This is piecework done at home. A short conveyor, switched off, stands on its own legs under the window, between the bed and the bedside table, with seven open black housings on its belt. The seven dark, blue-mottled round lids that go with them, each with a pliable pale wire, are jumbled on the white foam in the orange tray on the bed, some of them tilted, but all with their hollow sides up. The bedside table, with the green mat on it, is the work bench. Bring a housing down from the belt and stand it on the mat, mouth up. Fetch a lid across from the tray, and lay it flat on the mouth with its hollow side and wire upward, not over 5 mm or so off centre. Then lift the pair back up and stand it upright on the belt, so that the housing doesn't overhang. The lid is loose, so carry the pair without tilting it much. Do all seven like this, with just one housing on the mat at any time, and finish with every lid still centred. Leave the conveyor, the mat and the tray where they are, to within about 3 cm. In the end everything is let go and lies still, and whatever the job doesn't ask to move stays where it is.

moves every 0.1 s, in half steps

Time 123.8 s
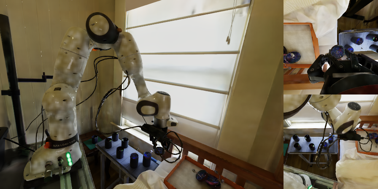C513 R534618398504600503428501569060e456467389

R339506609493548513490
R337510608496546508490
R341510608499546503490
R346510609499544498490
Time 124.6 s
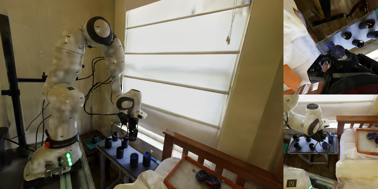C513 R491625435498600499463500593060e442464402

R351520614501546496490
R355526613501546496490
R357530612501546496490
R359536611501546496490
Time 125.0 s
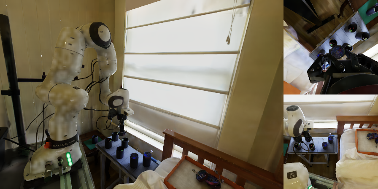C513 R468628453498600500483500598060e434465410

R362538615499538496490
R366538620499530496490
R369540623499520498490
R369540623499514498490
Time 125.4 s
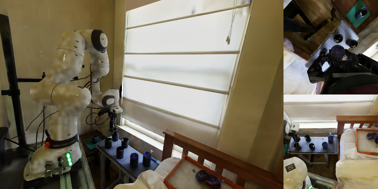C513 R447632472499600500494500600060e425469421

R368542621499510498490
R368542619497508499490
R364542620497508499490
R364542620497508499490
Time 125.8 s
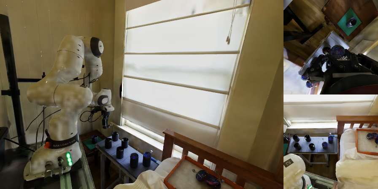C513 R427637490499600501495499600060e414476430

R364544622497508499490
R366544622496506499490
R370556620495506497490
R374566621497506497490
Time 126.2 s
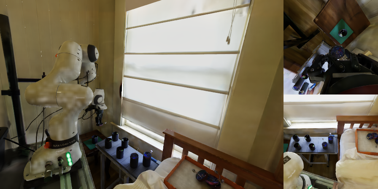C513 R406642508498600501496499600060e404486438

R388594611497506497490
R400618601496506495490
R426636578496506495490
R444646562496506495490
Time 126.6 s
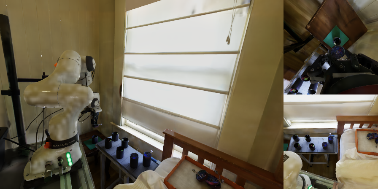C513 R391657521499600500496500600060e395503446

R466636544499504496490
R479622532
R487596525
R490578520
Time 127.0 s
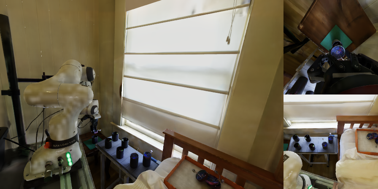C513 R388675524500600499496501600060e393520452

R491558519502506499490
R491546518502506499490
R492536515502506499490
R493530513502506499490
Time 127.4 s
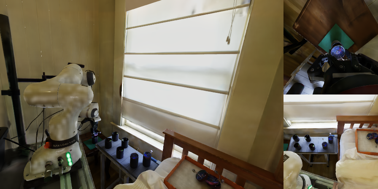C513 R388682525500600499496501600060e393527453

R492524509
R492520509
R494516506
R494514506
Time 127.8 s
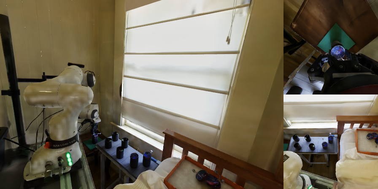C513 R388685525500600499496501600060e393530453

R494510506
R494506506
R494502506
R495500504
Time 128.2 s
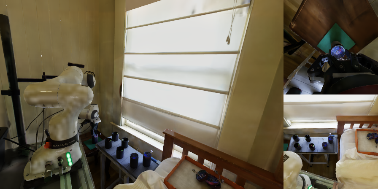C513 R388686526500600499496501600060e393531453

R495500504
R497500503
hold
hold
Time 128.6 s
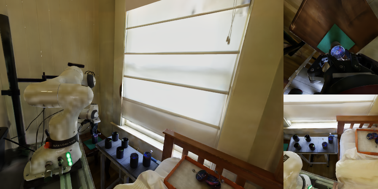C513 R387686526500600499499501600060e393532453

hold
hold
hold
hold
hold
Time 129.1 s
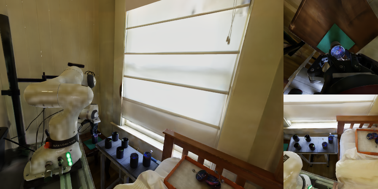C513 R387686526500600500499500600060e393532453

R500500500500500500526
R500500500500500500526
R500500500500500500526
R500500500500500500518
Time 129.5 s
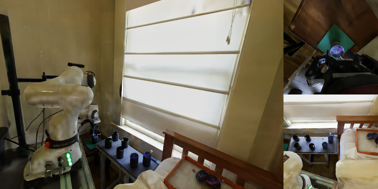C513 R387686526500600500499500600080e393532453

R500500500500500500510
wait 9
R500516500
R500532500
R498546501
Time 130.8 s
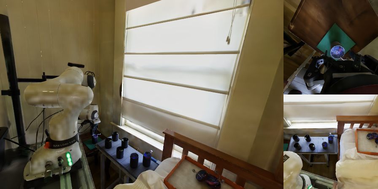C513 R387688526500600499498501600085e393533453

R499556503
R499550504
R500540508
R499524509
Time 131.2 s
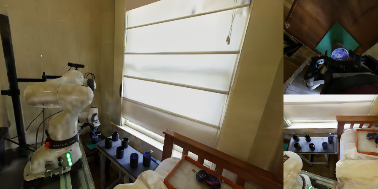C513 R387695525501600499498501600085e393540453

R499510509
R499502509
R498500507
R499500504
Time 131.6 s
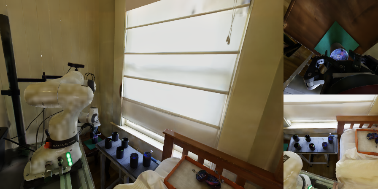C513 R387695526500600500498500600085e393541453

hold
R500502500500500500460
R500502500500500500460
R500500500500500500460
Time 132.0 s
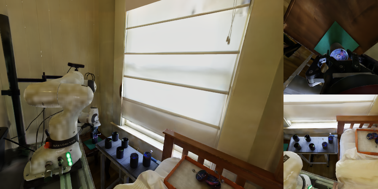C513 R387695526500600500499500600068e394541453

R500500500500500500460
R500500500500500500460
R500500500500500500460
R500500500500500500460
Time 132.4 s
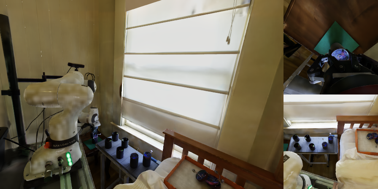C513 R387696526500600500499500600062e394541453

R500500500500500500460
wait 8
R500484500
R500468500
R500442500
R499416498
R501384491
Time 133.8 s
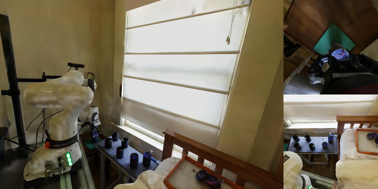C513 R387691529500600501499499600062e394538453

R503362482
R506336473
R508320464493498498490
R525306446491498499490
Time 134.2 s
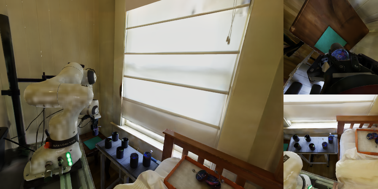C513 R386672532499600504499496600062e395521452

R541300431491498497490
R582322401491498497490
R613348379491496497490
R641394355491496499490
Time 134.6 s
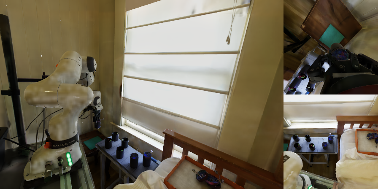C513 R397649527500600502500498600062e399500446

R655430347491496499490
R662458349496496499490
R660470354
R655476359
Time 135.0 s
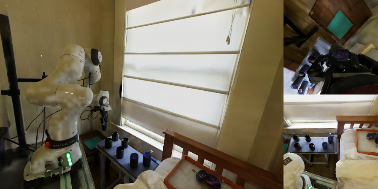C513 R422645509501600500501500600062e411489441

R648474364
R643472369501494502490
R640472372501494504490
R638472373501494504490
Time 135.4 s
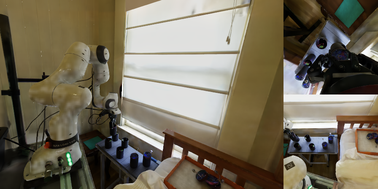C513 R447645493501600499500501600062e424484437

R637472375
R638472377
R636474380
R631478383
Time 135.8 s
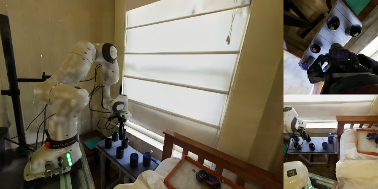C513 R471645476500600499500501600062e440482431

R628482387
R609506401
R593530414
R559554440
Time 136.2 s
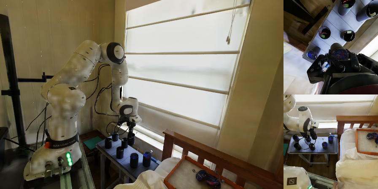C513 R491646462500600500501500600062e452483425

R534574460
R513580481
R505576494
R502564499
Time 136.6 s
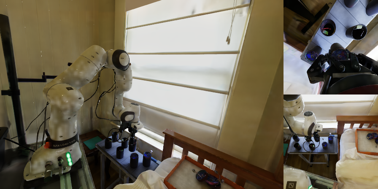C513 R493657458499600500500500600062e460491427

R502552499
R503538497
R505530494
R505522494
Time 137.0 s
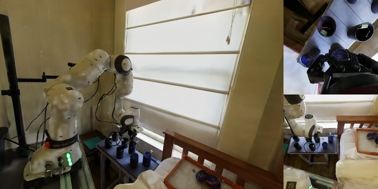C513 R493664459499600500500500600062e462497429

R504516492
R504512492
R504510492
R503506491
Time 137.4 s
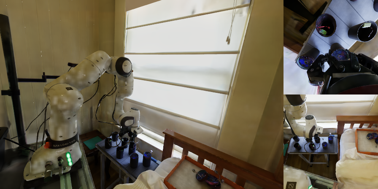C513 R493666459499600500500500600062e463499430

R501502491
R501500491
R501498491
R501498491
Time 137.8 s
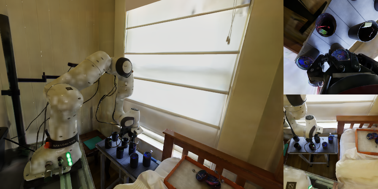C513 R494666459499600500500500600062e463500430

R501498491
R501498491
R500498492
R498498492
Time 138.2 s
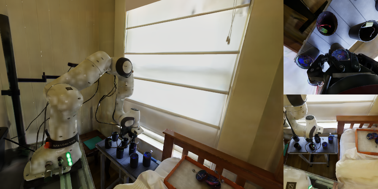C513 R494666459500600500498500600062e464500430

R496496493
R496496493
R496496495
R496496495
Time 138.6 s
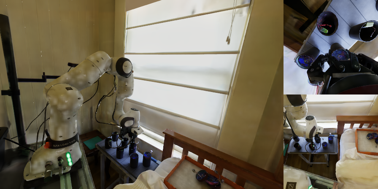C513 R494666459500600500498500600062e464500430

R496496495
R497496497
R497496497
R497496497
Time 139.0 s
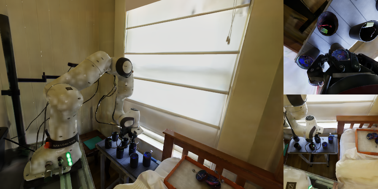C513 R494666458500600500498500600062e464500430

R497496497
hold
hold
R501498504
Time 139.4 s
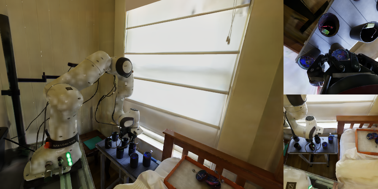C513 R493666458500600500498500600062e464500430

R503498503
R504498505
R503498503500500500527
R501498504500500500527
R501500502500500500527
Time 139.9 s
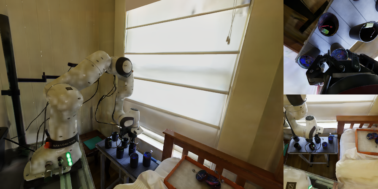C513 R494666458500600500498500600073e464499430

R500502500498500501520
R497488497498500501511
R494474495
R494456495
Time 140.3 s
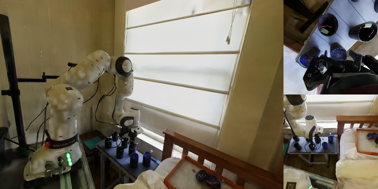C513 R494664458500600500498500600088e463498429

R494440494
R495430491
R495426491
R486424488
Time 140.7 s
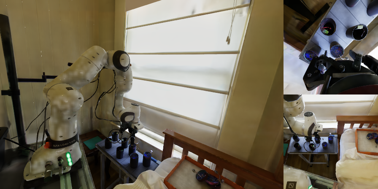C513 R494655459500600500498500600088e459490426

R474422483
R452436475497476499500
R436450470499452498500
R425468463499432498500
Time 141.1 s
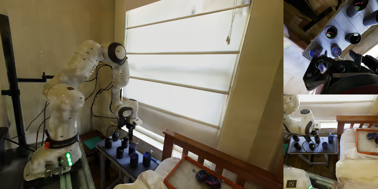C513 R487647456499600500484500599088e454482422

R423482461499420498500
R424498465501416497500
R424508471503414497500
R437524480506420498500
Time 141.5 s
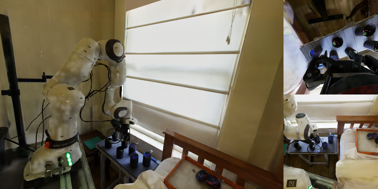C513 R476646450499600498445501583088e452479421

R450534486506426498500
R472540496506446498500
R486546502505464496500
R497538505503480497500
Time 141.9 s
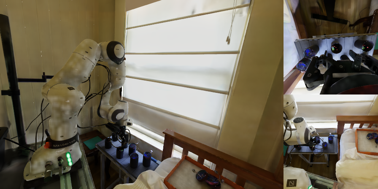C513 R470650448498600498425500566088e453481423

R502528508503488497500
R508520512503492497500
R511516515505494496500
R511514515505496496500
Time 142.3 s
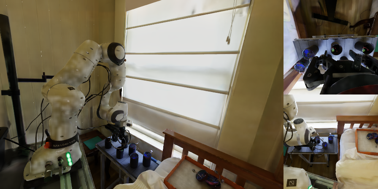C513 R470651447498600498423500564088e453483424

R511514513505496496500
R507514510
R504512507
R502508506
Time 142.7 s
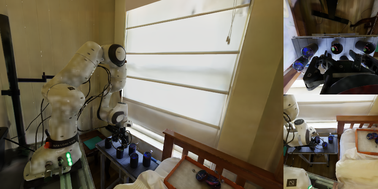C513 R471653448500600500422500562088e454484425

R499502504
hold
R498496501
R498496501
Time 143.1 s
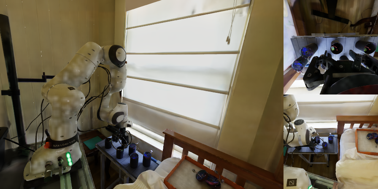C513 R471653449500600500422500562088e454485426

R499496498
R499496498
R499496498
R499496498
R499496498
R499496498
R499496498
R498496501
R497496499
R497496499
R497496499
R497498499
R497498497
hold
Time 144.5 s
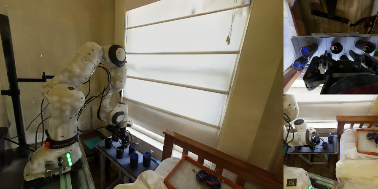C513 R471653449500600500422500563088e454485425

hold
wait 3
R501518502
R501536502
R501556502500500500494
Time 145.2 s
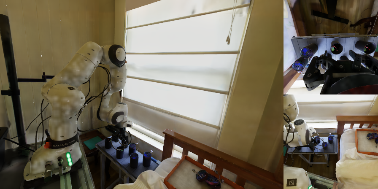C513 R470653448500600500422500563087e454485426

R503572503500500500494
R504578507
R507576510
R508564512
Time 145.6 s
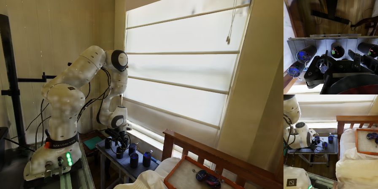C513 R470660448499600499422500563082e457491429

R510552512
R508538512
R508528512
R507524510
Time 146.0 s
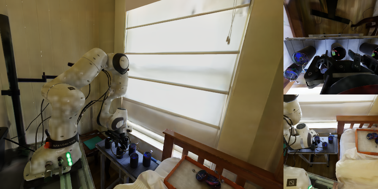C513 R470663448499600499422500563082e458495431

R507522510
R505520509
R504520507
R503516503499502498460
